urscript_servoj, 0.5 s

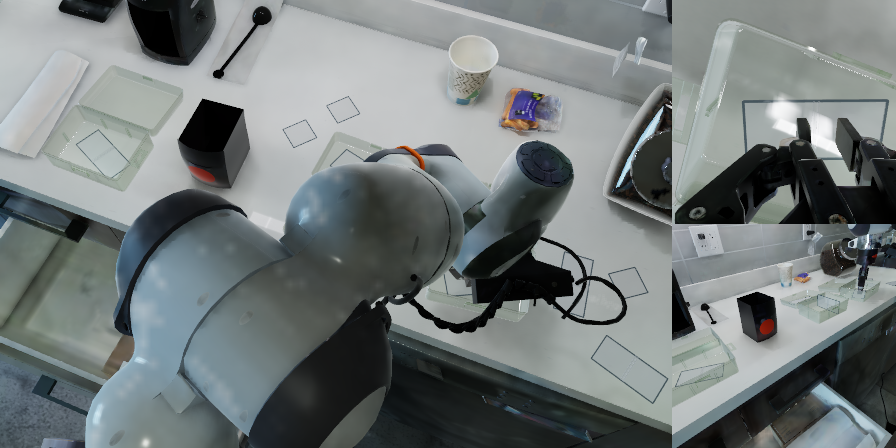R joints -19 12 -22 -130 8 141 -58, 395 -348 23, -1 1 -100, -18 98 2, 22. Camera -1 -151 962, 45 4 -89, 9 -100 0
servoj([-0.3313, 0.2152, -0.3905, -2.2761, 0.1462, 2.4616, -1.0158])
rq_move(187)

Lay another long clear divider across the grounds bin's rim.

servoj([-0.3430, 0.2279, -0.3731, -2.2842, 0.1475, 2.5058, -1.0145])
rq_move(189)
